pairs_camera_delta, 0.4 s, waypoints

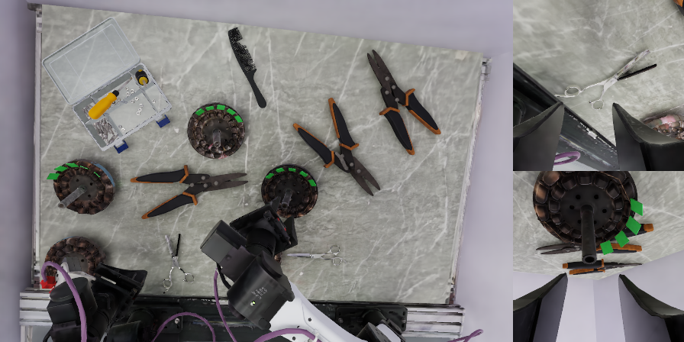R 52 88 669, 16 -33 93, -54 -82 -20, 50. L -277 252 711, -7 -27 96, 55 -81 -19, 48. Camera 804, 8 11 -99

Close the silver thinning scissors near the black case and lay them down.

R: position x=+0 y=+0 z=+0 rotation rx=-0.1 ry=+0.1 rz=+0.0 grip=+1 | L: position x=+57 y=-2 z=+32 rotation rx=+4.2 ry=-16.9 rz=+41.5 grip=+4
